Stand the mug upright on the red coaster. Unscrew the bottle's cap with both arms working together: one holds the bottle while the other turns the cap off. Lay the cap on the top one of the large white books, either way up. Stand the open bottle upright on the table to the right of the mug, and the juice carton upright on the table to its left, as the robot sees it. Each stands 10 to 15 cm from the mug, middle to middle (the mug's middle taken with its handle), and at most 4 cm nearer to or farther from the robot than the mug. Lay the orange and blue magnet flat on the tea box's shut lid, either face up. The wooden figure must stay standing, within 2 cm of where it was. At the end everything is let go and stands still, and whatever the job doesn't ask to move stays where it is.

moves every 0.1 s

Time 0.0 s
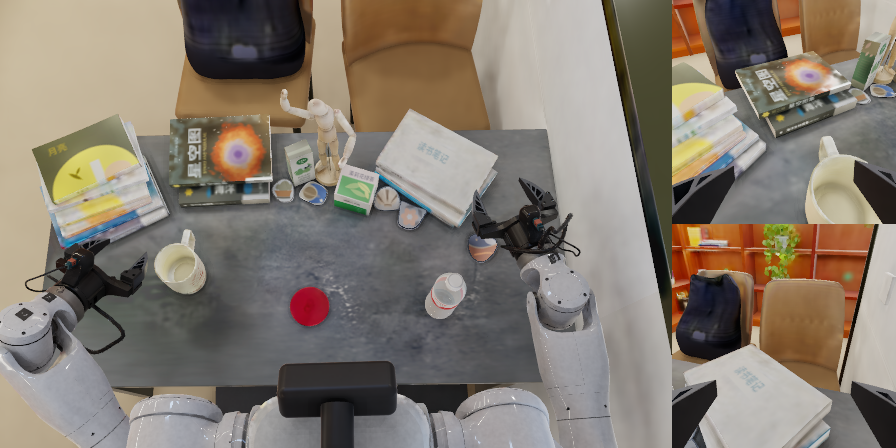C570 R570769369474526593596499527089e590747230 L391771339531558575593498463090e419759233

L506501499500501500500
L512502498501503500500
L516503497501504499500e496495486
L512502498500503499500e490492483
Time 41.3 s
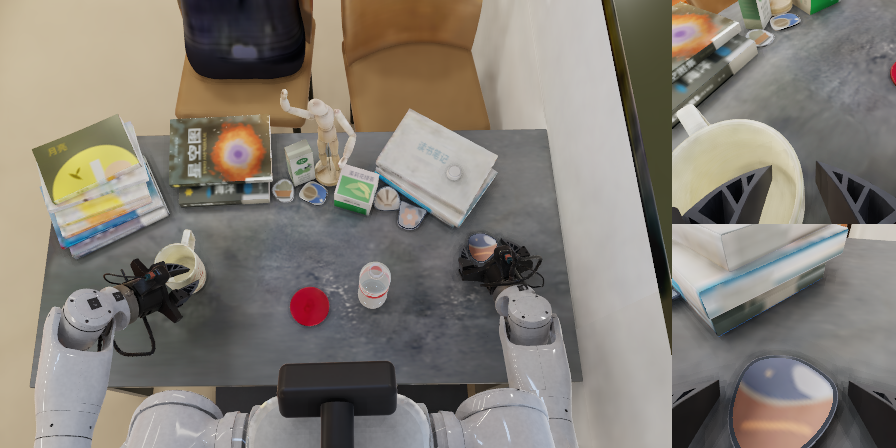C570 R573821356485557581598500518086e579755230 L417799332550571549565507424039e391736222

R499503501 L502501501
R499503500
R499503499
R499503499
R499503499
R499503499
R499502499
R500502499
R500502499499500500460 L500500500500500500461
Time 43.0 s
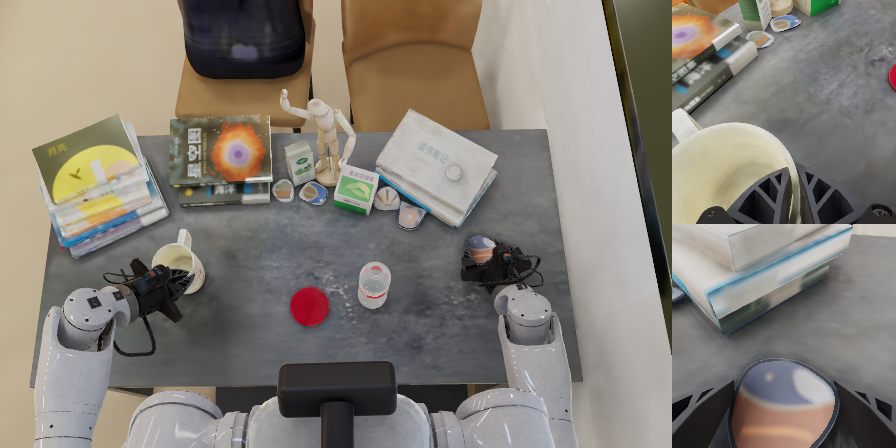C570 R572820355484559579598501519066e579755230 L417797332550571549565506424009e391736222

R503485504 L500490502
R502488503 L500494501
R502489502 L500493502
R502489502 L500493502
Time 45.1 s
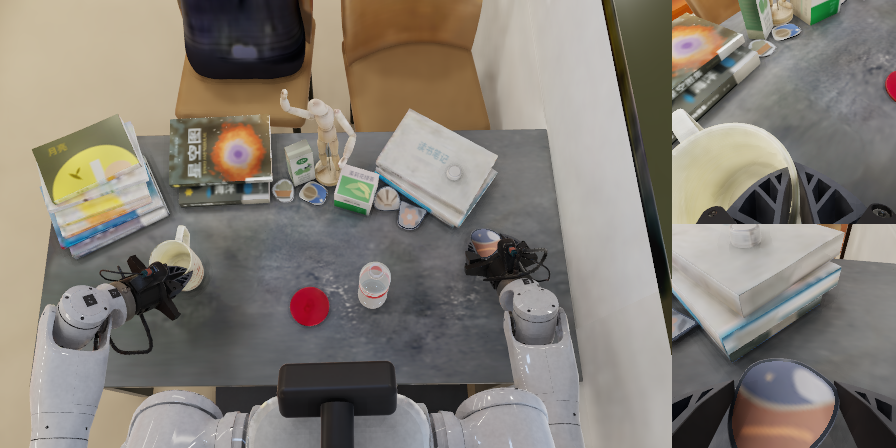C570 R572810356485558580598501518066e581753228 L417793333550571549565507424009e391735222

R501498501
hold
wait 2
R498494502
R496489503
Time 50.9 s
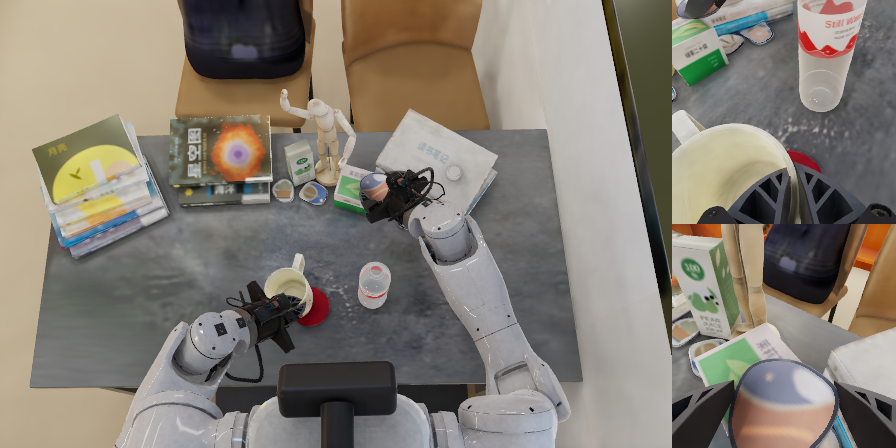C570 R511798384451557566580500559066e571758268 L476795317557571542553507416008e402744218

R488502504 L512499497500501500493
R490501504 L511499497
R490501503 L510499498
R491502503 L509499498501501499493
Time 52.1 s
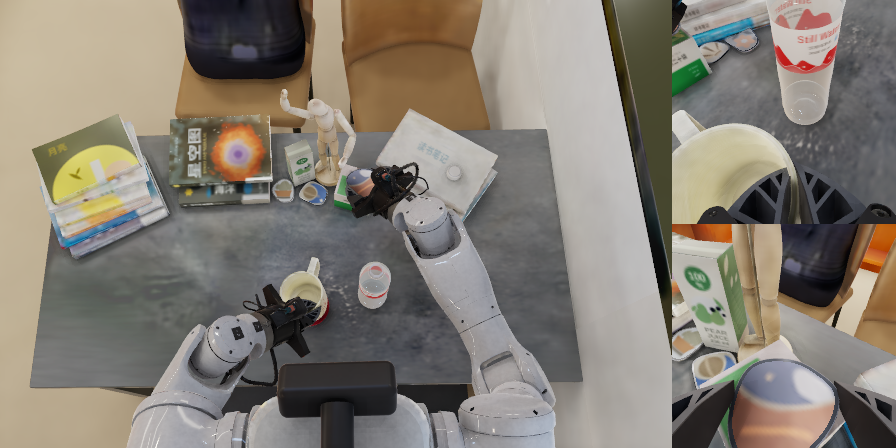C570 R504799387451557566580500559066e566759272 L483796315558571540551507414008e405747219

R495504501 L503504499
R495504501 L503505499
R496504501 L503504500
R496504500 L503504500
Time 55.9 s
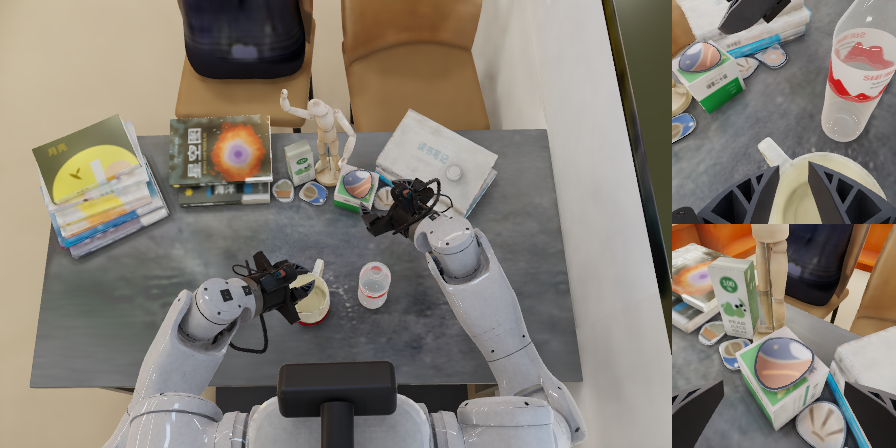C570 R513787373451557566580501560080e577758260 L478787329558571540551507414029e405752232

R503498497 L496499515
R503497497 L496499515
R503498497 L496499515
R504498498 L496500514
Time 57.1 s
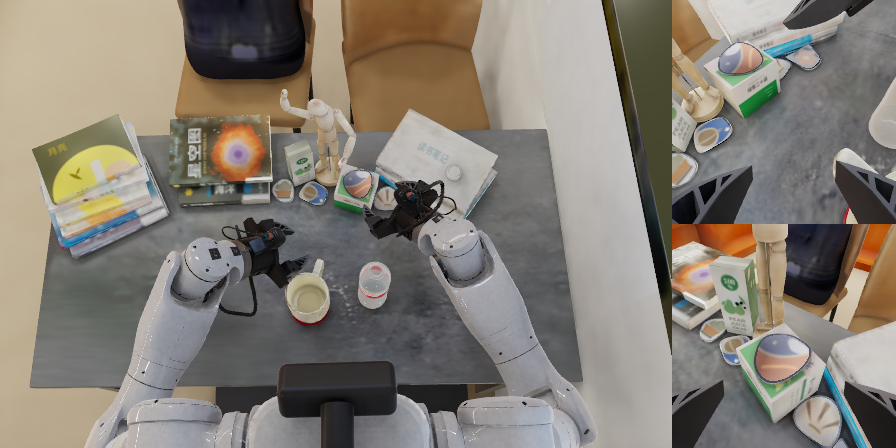C570 R514786371451558566580500560080e580756259 L473788346559571540550506414066e406754247

L497499513
L496500514
L497501515
L497500515500501499500
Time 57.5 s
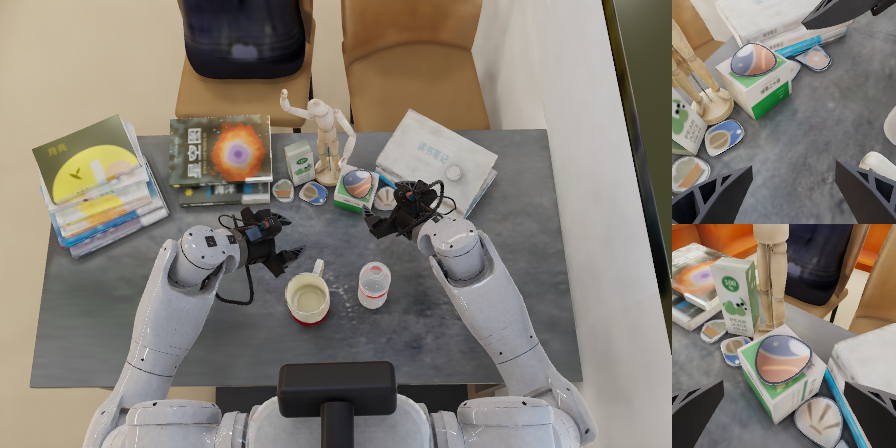C570 R514786371451557566580500560080e580756259 L471788351559570539550506414066e406754251

L497500515
L496500515
Re506496503 L497500514499500499500
Re507496503 L498500513
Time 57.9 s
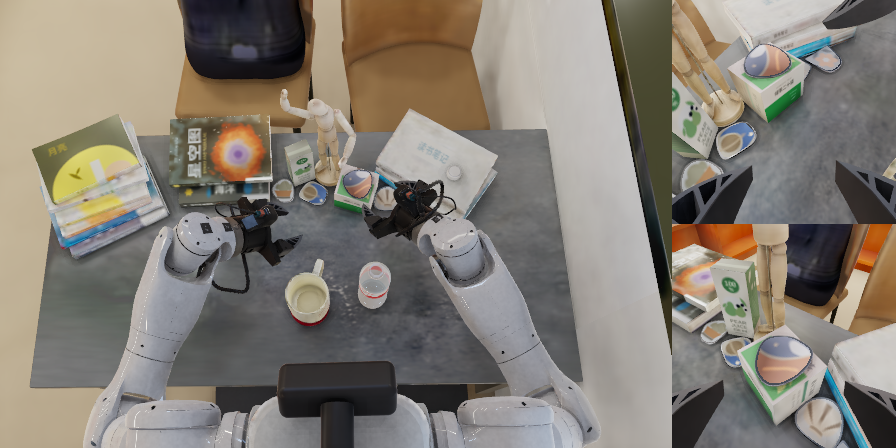C570 R514786371451557566580500560080e582756260 L469789357560570538549505413066e406754257

L498500514500501499500
L498500514
L496500515499500499500e506501513
L497499514e507501513
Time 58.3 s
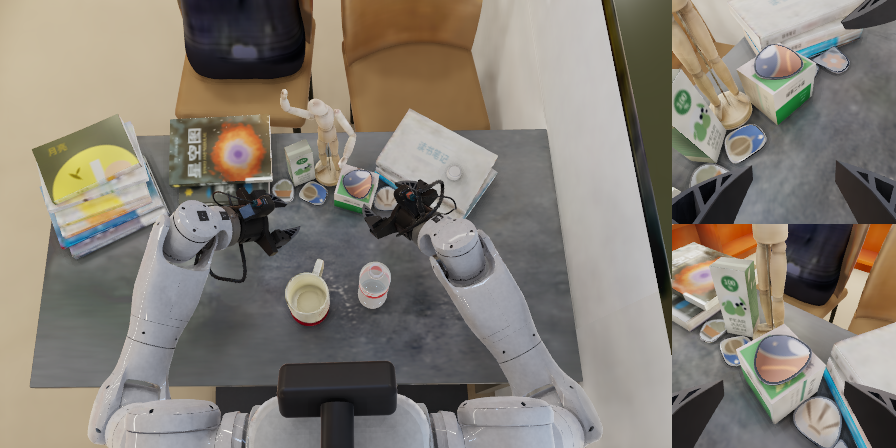C570 R514786371451558566580500560080e582755260 L468789362562570537548504412066e407754262

L496499516500500499500
L495499516
L496500516500500499500
Re506496503 L497500514
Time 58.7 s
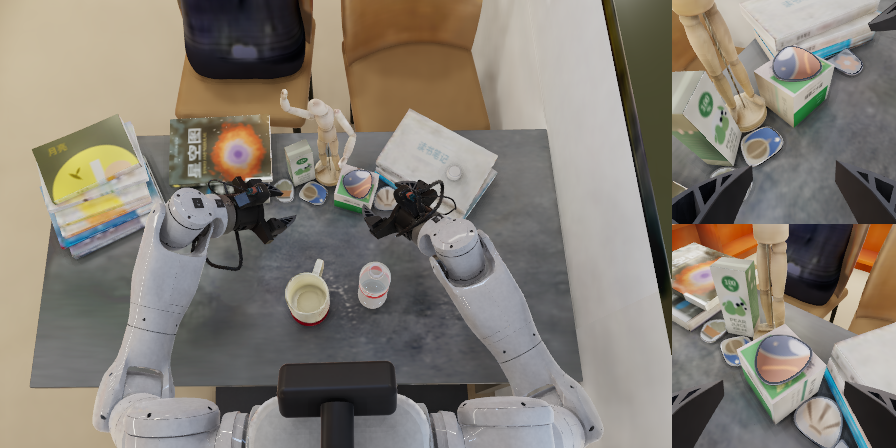C570 R514786371451557566580500560080e582755260 L466789368562569537548504412066e409753267

Re506496503 L497500513499501499500
L497500514
L497499516
L498499515
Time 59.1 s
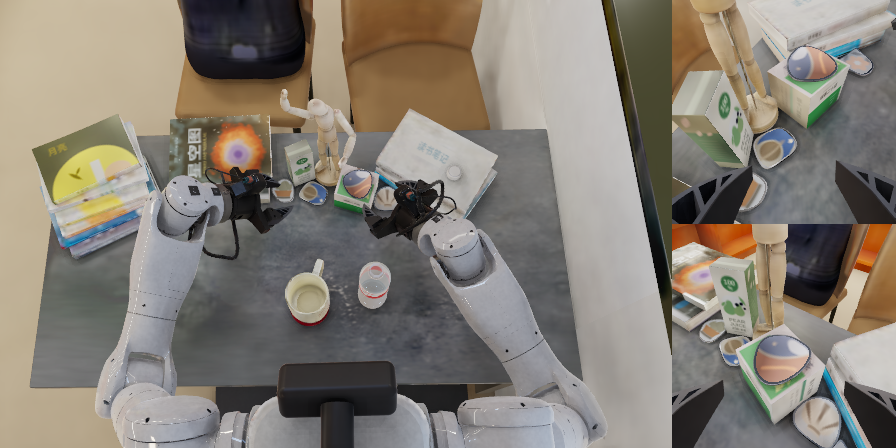C570 R514786371451557566580500560080e584754261 L464790374563569536547503412066e410752272

L497500515500501499500
L497500515
L496500515
L497499513499500499500
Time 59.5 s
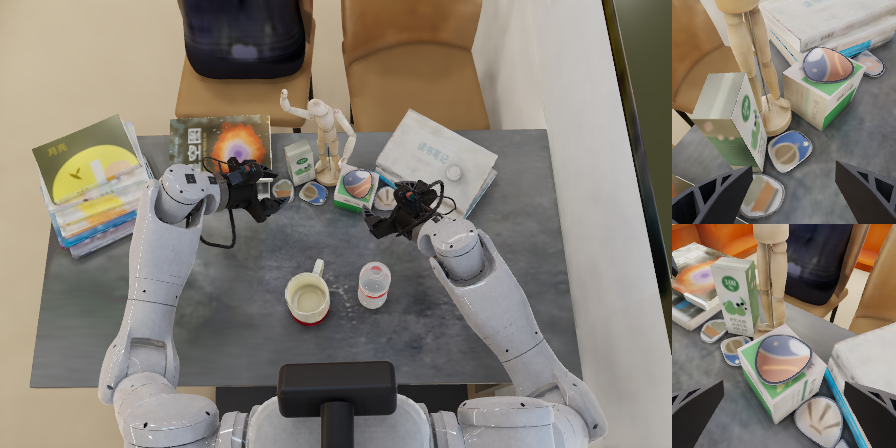C570 R514786371451558566580500560080e584754261 L463790379564568535546503411066e411750277

Re506496503 L497500513
Re506495503 L497500514500501499500
L498499513
L497499512
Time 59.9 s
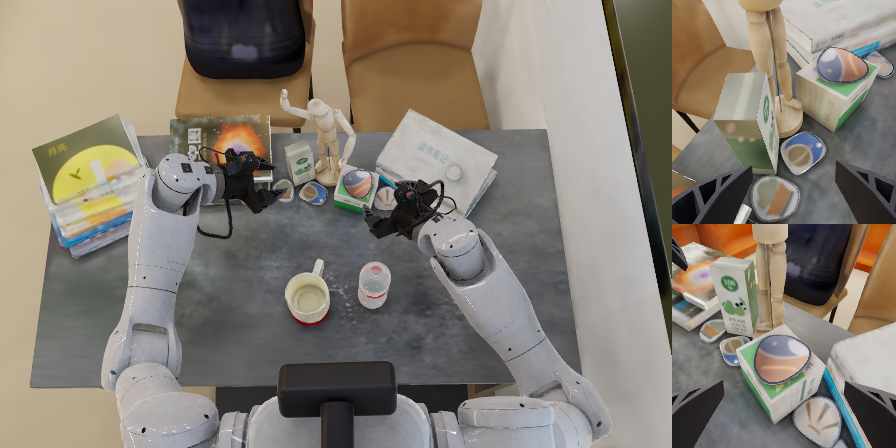C570 R514786371451558566580500560080e585753261 L461791384565568534545502411066e412748282

L498499511
L498500510499500499500
L498500509
L498499508
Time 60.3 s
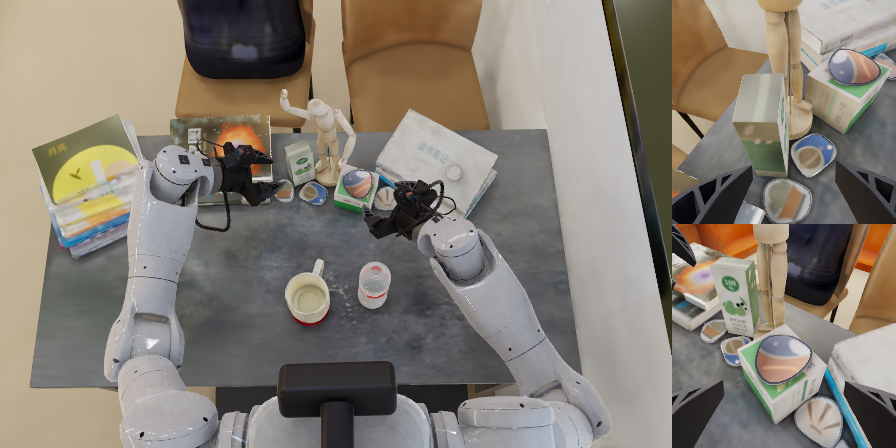C570 R514786371451557566580500560080e585753262 L460791388566567534545500411066e413746286

L499499507
Re505496503 L499500506
Re506495503 L499500505
L499500504
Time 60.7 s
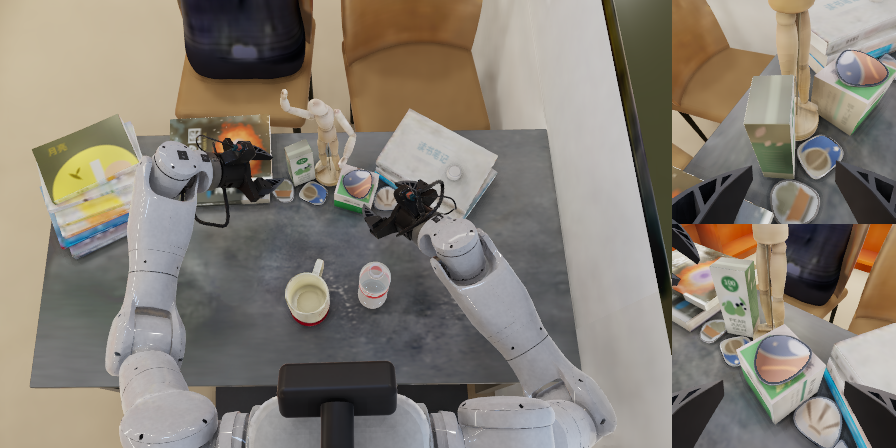C570 R514786371451557566580500560080e586752262 L459791390566567534545500411066e414745288

L499500504500501500500
L499500505
L499500506
L499500505
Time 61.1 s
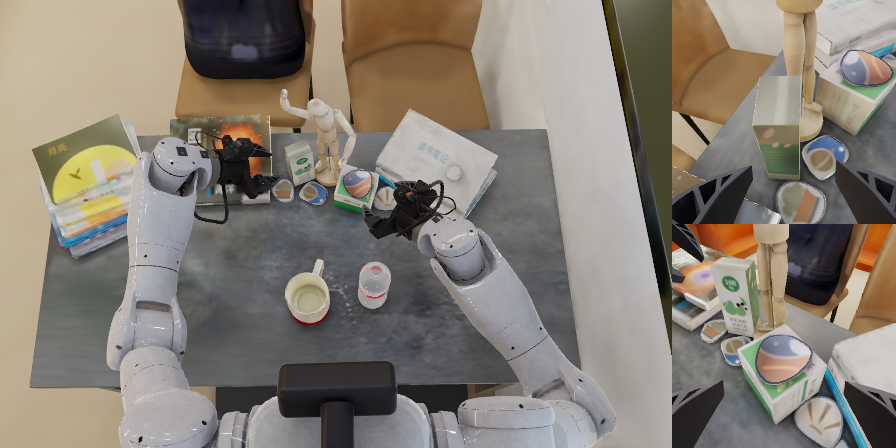C570 R514786371451558566580500560080e586752262 L459791392566567533545501411066e415743290

L499500504
L499500505
L499500505
L499500505500500499500
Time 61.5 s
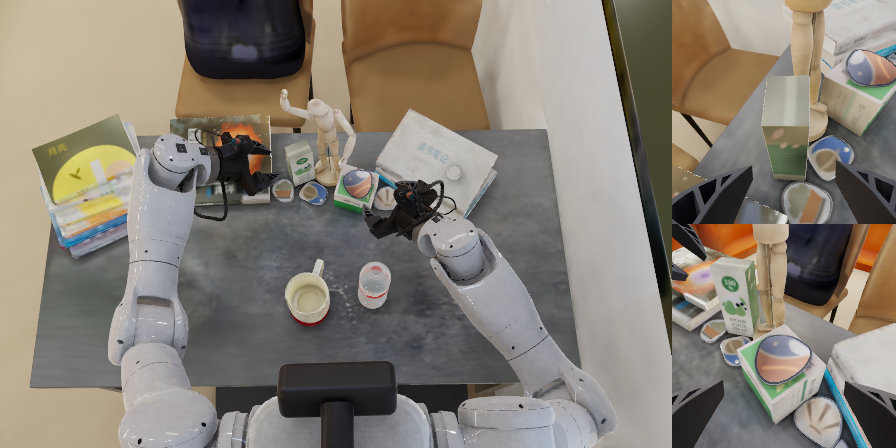C570 R514786371451557566580500560080e587752262 L458792393566567533545501410066e415742292

Re505496503 L499500505
Re505495503 L499499503
L500498502e497495503
Le497496502
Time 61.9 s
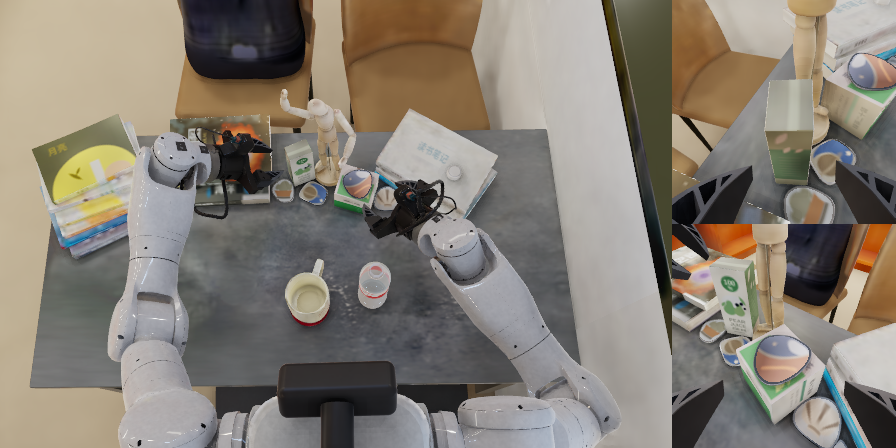C570 R514786372451557566580500560080e588751263 L459791394567566533544500410066e415741293

L497500501
L497500501
L498500501
L498499501
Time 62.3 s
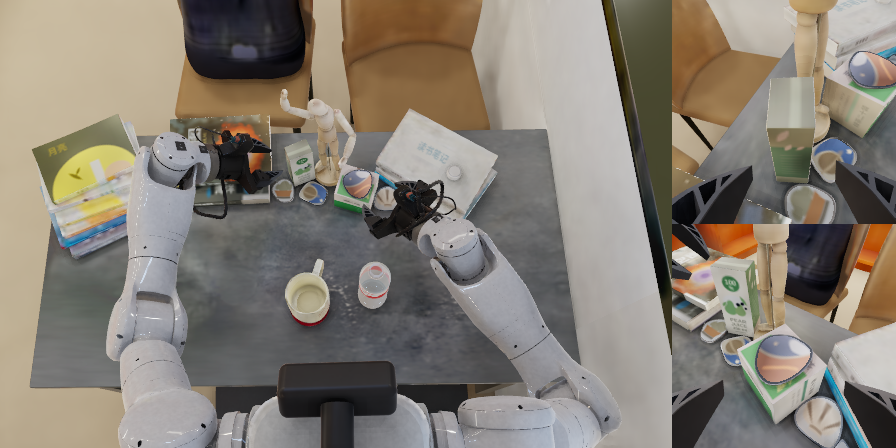C570 R514786371451558566580500560080e588751263 L459792394567567533544500410066e415741293

hold
hold
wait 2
L505503502500501500500
L510505504
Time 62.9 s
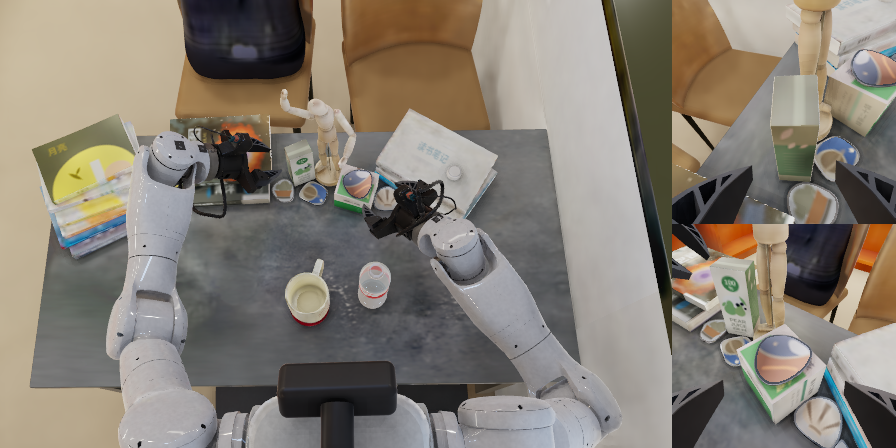C570 R514786371451557566580500560080e588751263 L459792395567567533544500410066e415740294

L516505505
L513503504500502500500
L513503504
L513504505
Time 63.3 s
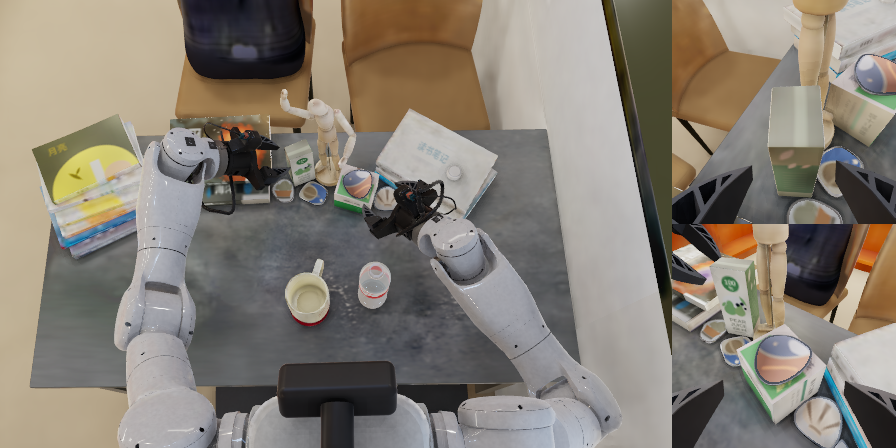C570 R514786371451557566580500560080e588751263 L463794397567567532543500410066e419739297

L516505505
L515505505
L515504505500502500500
L511503503
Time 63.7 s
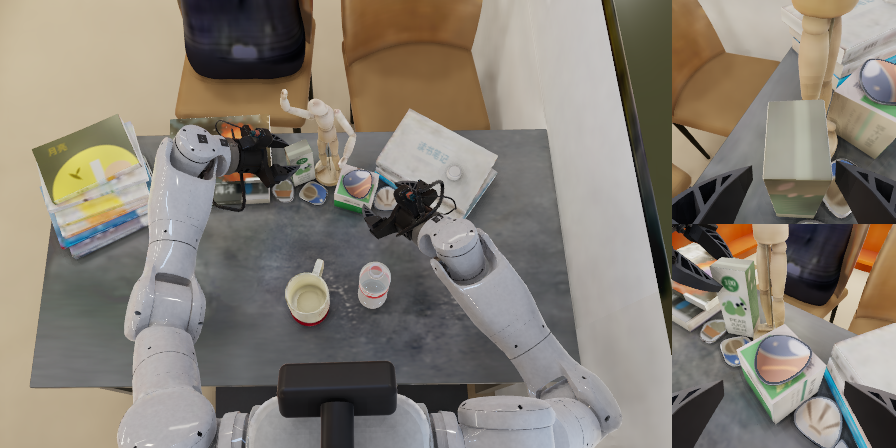C570 R514786371451557566580500560080e588751263 L468796399568567531542500409066e423737300

L510502503
L511503503
L512503503
L511502503
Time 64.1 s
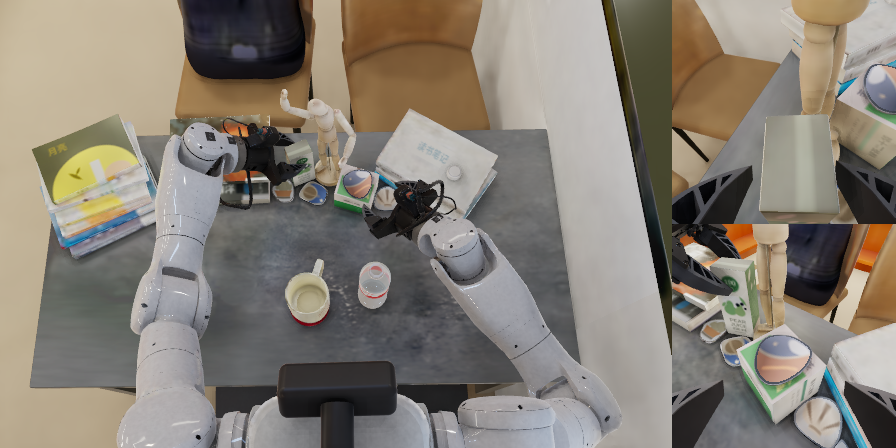C570 R514786371451557566580500560080e588751263 L471797401568567531542499409066e426736302

L507501502500501500460
L504500500500501500460
L502500500500500501460
L502501500500500501465
